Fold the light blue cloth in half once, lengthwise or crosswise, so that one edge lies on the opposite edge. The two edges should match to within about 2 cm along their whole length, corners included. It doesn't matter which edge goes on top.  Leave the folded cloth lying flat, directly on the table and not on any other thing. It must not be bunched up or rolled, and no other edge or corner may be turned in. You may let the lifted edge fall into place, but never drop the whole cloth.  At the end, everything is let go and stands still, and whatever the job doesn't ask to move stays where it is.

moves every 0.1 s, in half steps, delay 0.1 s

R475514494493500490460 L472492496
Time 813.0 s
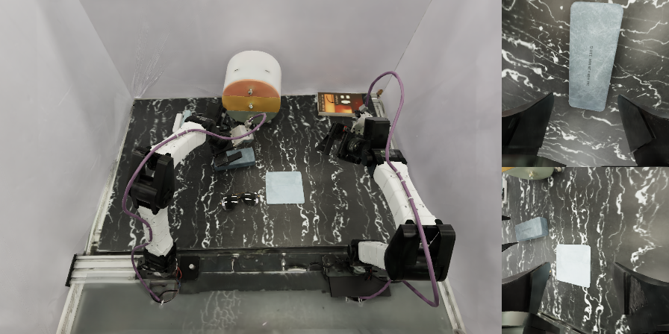C560 R558694379466562571588547502089 L469721394538589524524515404089

R449530485486498481460 L444486495
R444534485483498478460 L437484492
R439536485481502474479 L422468493
R447530489481508472484 L426452491505504496500
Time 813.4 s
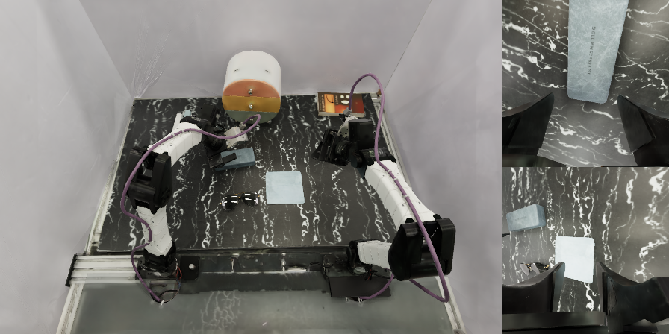C560 R550699375467569564591541503041 L461723394535591522525514404089

R453516497485508474494 L440452487505506494500
R448512497487508472500 L436454485504506492500
R449516495486510471500 L431460481502506493500
R454514495487510472500 L441464481501508494500
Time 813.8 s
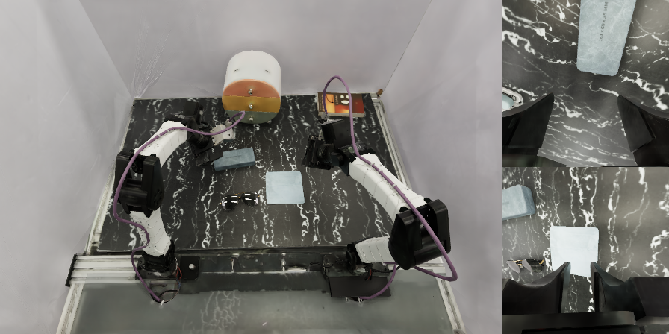C560 R540705373476579556596528501030 L450719394535591524526515405089

R446518491486508471500 L464470485501508494500
R448520491485510469500 L492474486502508493500
R452514493487508472500 L507476490502508493500
R448520491486508471500 L508476491504506492500
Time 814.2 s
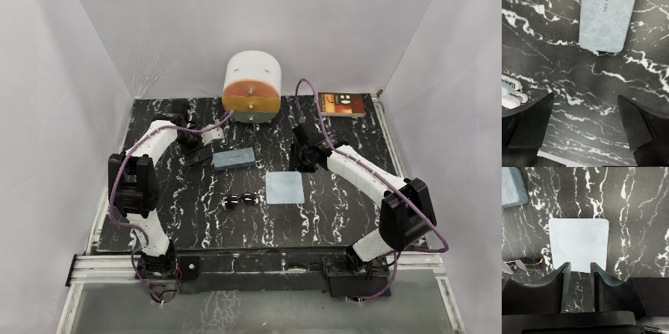C560 R529710370487587548599515500030 L443718393534591523525515404089

R450524487485508469500 L508476491504504492500
R456520488487508472500 L508476494504504492500
R452526486486506471500 L506478495502502493500
R461524484485508469500 L503488498
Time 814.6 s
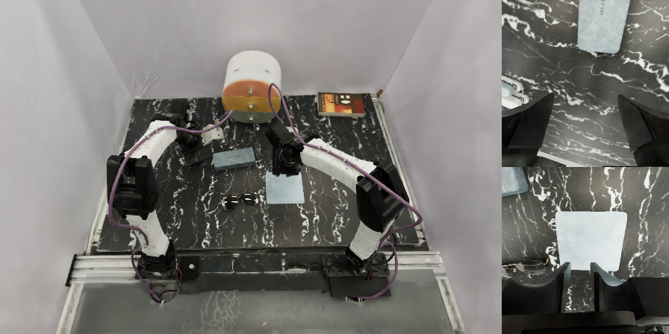C560 R518716368499592538600501500030 L444715392537590524524516404089

R460522487486506471500
R476514488490506477500
R491512484492506479500 L498500504
R497508490494506479500 L498500504
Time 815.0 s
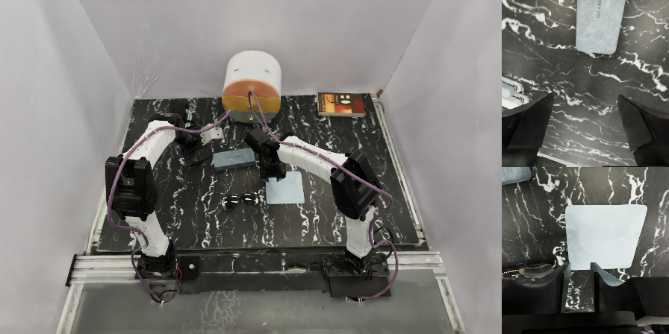C560 R512721367508595532600491501030 L444715391538589523524515404089

R489508496496504481500
R488512494495502484500
R494508492495502484500
R497504492496502485500
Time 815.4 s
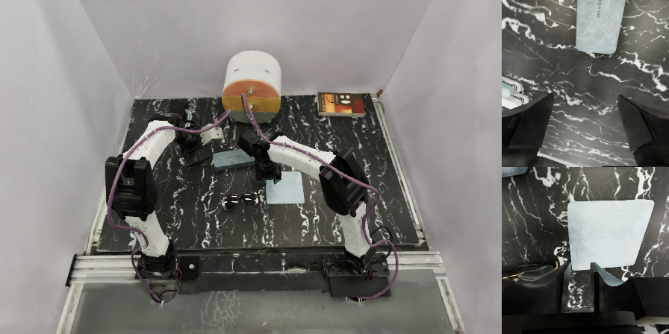C560 R509724366514595527599485500030 L444715391538589523524515404089

R495500496499502486500
R494502495499502486500
R495502496498502487500
R500500497499502488500
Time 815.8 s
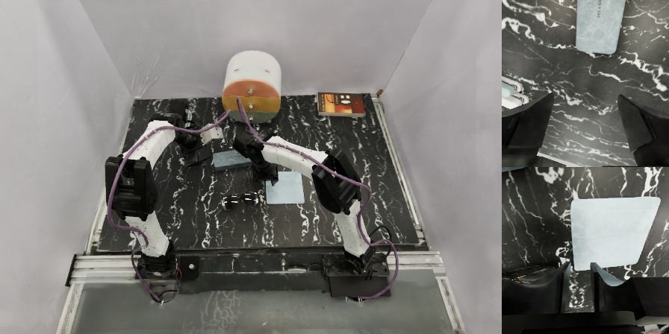C560 R507726365518595525598482501030 L444715391538589523524515404089

R503494498501502492500
R508490497502502493500
R506490498502500493500
R506490498502500493500
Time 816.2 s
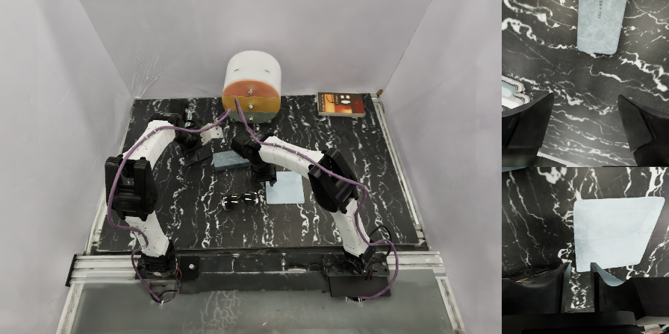C560 R507727365519595524598481500030 L444715391538589524524515404089

R506490498502500493500
R504490499502500493500
R501492502
R501494502
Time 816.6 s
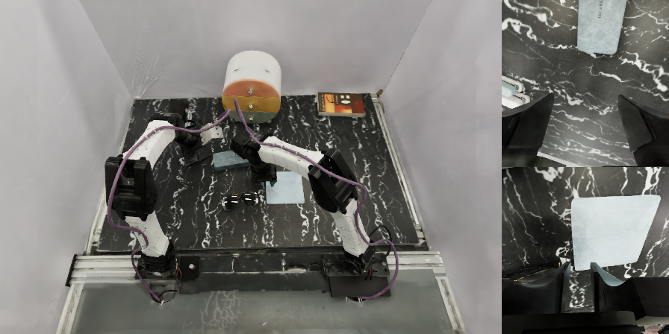C560 R507726365521595525598479501030 L444715391538589524524515404089

hold
R503504500
R500506500
hold
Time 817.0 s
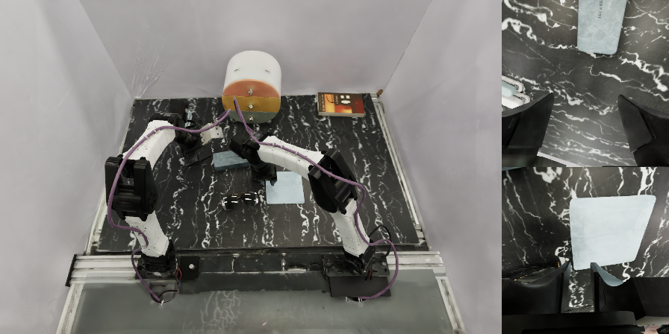C560 R507725365522594525597477500030 L444715391538589524524515404089

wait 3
R498504501
R497510500
R497514500
R499520498
R498526497501500502500
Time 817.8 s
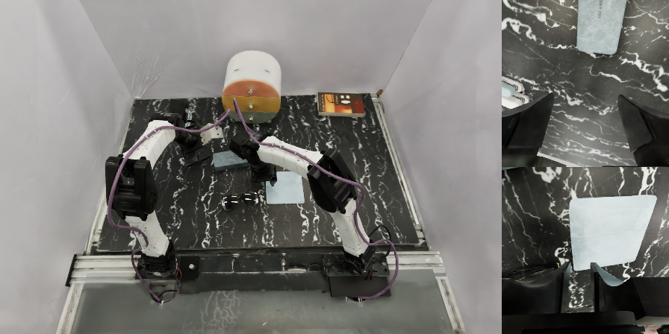C560 R507726365522594525597477500030 L444715391538589523524515404089

R499528496
R502534493
R501532494
R501532494
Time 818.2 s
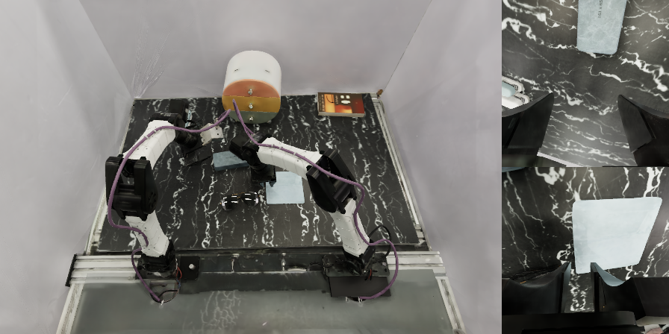C560 R507728365521594526598478500030 L444715391538589523524515404089

R502534493
R504536492
R504534492
R505532494
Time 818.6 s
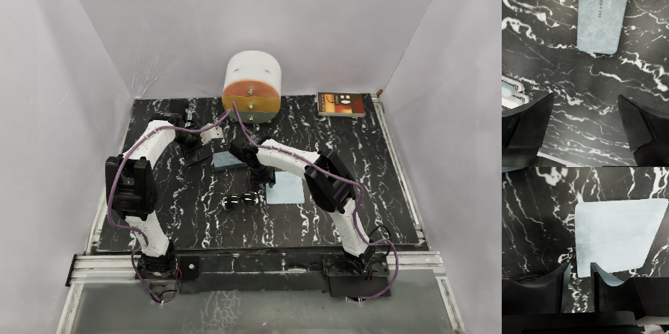C560 R506730365521594526598478500030 L444715391538589523524515404089

R505532494
R505532494
R505532494
R505532494
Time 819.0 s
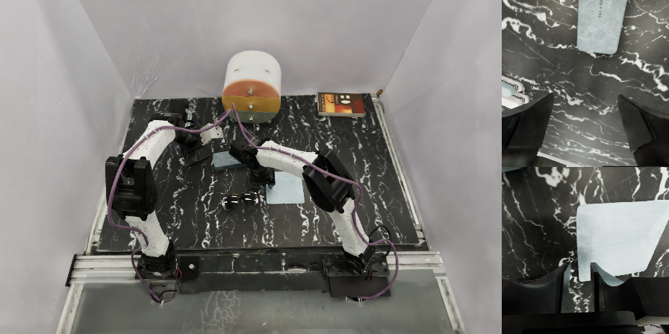C560 R506732365521594526598478500030 L444715391538589523524515404089

R507532492
R507532492
R507534492
R507534492
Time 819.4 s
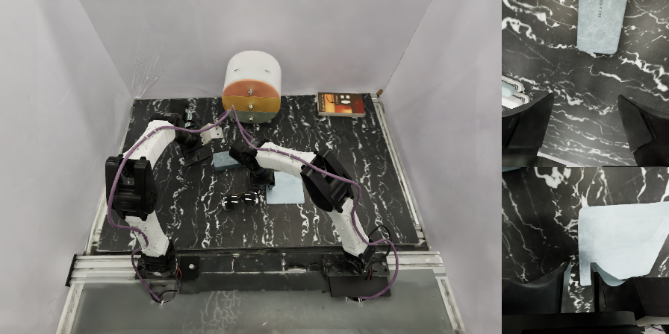C560 R506735365521594526598478500030 L444715391538589523524515404089

R507532492
R500500500500500500500
hold
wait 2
R500504500500500500470
